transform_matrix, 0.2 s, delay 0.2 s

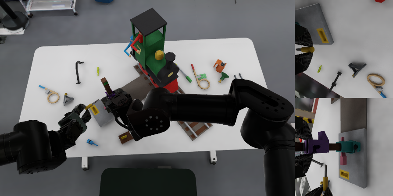R 476 147 147, 57 40 -71, -57 82 0, 28. L 431 258 95, 69 -1 -72, 63 50 60, 13. Camera 161 -12 856, 39 1 -92, 0 -100 -1
right matrix: -0.586 -0.572 0.575 0.476 -0.409 0.820 0.399 0.147 -0.700 -0.001 -0.714 0.147; gripper: 0.028
left matrix: -0.350 0.629 0.694 0.431 0.868 0.497 -0.012 0.258 -0.352 0.598 -0.720 0.095; gripper: 0.013

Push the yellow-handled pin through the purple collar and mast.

right matrix: -0.585 -0.572 0.575 0.476 -0.410 0.820 0.399 0.146 -0.700 -0.002 -0.714 0.147; gripper: 0.000
left matrix: -0.215 0.570 0.793 0.418 0.901 0.429 -0.064 0.232 -0.377 0.701 -0.606 0.127; gripper: 0.000
